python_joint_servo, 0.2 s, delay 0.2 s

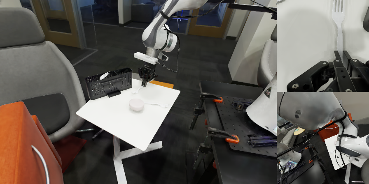R joints -52 51 16 -109 19 153 58, 506 -285 15, 18 34 -92, 89 -46 0, 12. Camera 409 478 536, 13 -79 -60, -98 -19 3
arm.servo_j([-0.907, 0.896, 0.288, -1.907, 0.331, 2.678, 1.009])
arm.gripper.move(0.012)

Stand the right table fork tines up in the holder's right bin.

arm.servo_j([-0.966, 0.841, 0.316, -2.013, 0.365, 2.713, 0.952])
arm.gripper.move(0.000)
